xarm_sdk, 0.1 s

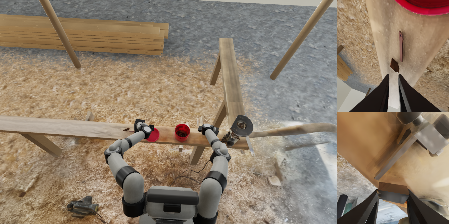R 520 -312 41, -7 -29 -95, 91 -41 6, 36. L 541 276 89, 28 42 -86, -95 -1 -31, 12. Camera -98 23 1357, 53 2 -85, 6 -100 2
right.set_servo_cartesian([520.3, -312.0, 41.0, 176.2, 16.9, 64.4])
right.set_gripper_position(345)
left.set_servo_cartesian([540.7, 276.4, 89.4, -160.3, 23.5, -81.2])
left.set_gripper_position(118)

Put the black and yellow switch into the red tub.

right.set_servo_cartesian([532.0, -292.2, 90.5, 175.4, 14.3, 64.9])
right.set_gripper_position(0)
left.set_servo_cartesian([540.7, 276.5, 89.4, -160.3, 23.5, -81.2])
left.set_gripper_position(122)
